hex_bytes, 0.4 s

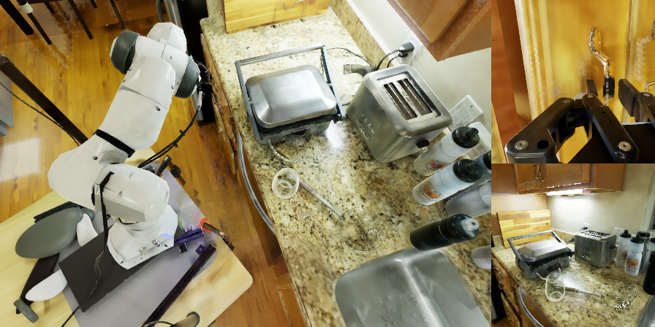R -181 991 918, 73 66 20, -63 75 -17, 26. Camera 871, 0 90 43, 100 0 0

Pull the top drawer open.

7F97FE8038017F97F0AF6
